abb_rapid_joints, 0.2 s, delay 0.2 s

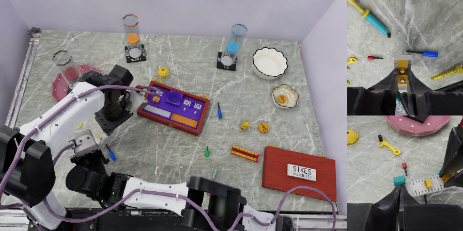R joints 79 132 91 15 47 20, 232 245 90, 85 45 -29, 47 -88 -2, 0. L joints -24 106 81 -66 0 24, 288 189 82, 1 0 -100, -74 -67 0, 13. Camera 11 12 851, 40 -4 -92, 1 -100 5
T_ROB_R: MoveAbsJ [78.7,131.6,91.2,15.2,47.5,19.8], vmax, fine, tool0;
T_ROB_R: g_MoveTo 0.0;
T_ROB_L: MoveAbsJ [-24.3,105.8,81.4,-65.5,-0.1,23.5], vmax, fine, tool0;
T_ROB_L: g_MoveTo 12.7;

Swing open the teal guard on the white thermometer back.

T_ROB_R: MoveAbsJ [77.5,135.3,96.9,11.8,46.3,19.1], vmax, fine, tool0;
T_ROB_L: MoveAbsJ [-24.3,106.2,81.6,-65.9,0.2,23.3], vmax, fine, tool0;
T_ROB_L: g_MoveTo 0.0;
